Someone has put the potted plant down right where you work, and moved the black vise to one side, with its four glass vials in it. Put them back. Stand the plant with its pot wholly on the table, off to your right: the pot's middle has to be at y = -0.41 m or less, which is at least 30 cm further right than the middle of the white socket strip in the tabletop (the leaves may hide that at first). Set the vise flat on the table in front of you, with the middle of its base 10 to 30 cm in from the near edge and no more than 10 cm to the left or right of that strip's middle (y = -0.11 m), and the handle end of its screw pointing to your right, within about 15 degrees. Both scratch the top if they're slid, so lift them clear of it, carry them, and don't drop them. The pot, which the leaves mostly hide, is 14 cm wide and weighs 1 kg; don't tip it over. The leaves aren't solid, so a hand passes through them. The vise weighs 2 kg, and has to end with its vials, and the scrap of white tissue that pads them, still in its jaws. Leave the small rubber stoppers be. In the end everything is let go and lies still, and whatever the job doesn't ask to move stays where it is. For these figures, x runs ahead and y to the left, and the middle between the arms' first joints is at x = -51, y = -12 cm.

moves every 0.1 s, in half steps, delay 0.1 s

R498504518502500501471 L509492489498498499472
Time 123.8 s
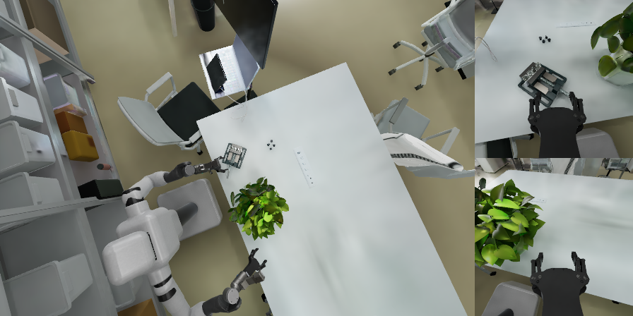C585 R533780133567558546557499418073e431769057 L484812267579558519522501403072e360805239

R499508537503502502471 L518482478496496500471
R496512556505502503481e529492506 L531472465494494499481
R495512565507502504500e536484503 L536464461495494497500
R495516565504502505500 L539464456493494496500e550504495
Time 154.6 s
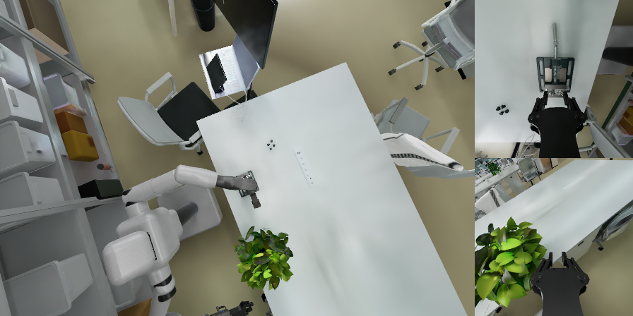C585 R517769071584554495479524405024e391767056 L517805232502600497406501465040e439723247

hold
hold
hold
hold
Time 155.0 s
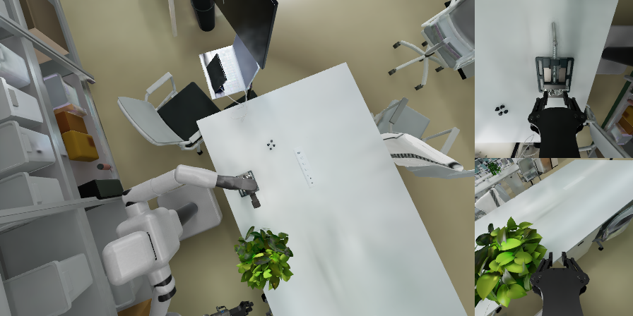C585 R517769071584554495479524405024e391767056 L517806232501600497406500465040e439723247

hold
hold
hold
hold
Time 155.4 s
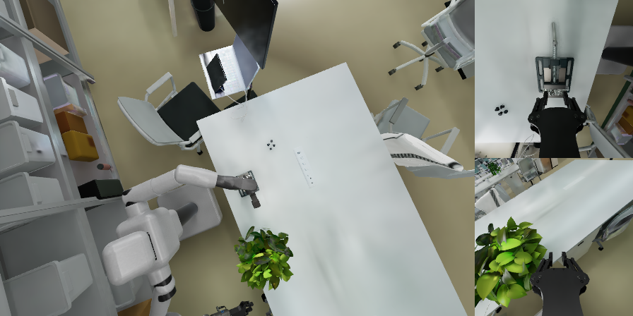C585 R517769071584554495479524405024e391767056 L517806232501600497406500465040e439723247

hold
hold
hold
hold
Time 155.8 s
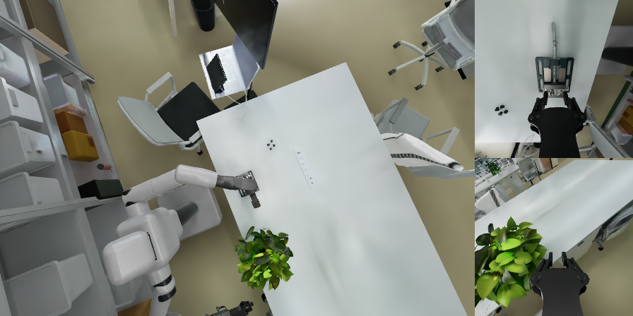C585 R517769071584554495479524405024e391767056 L517806232501600497406500465040e439723247

done
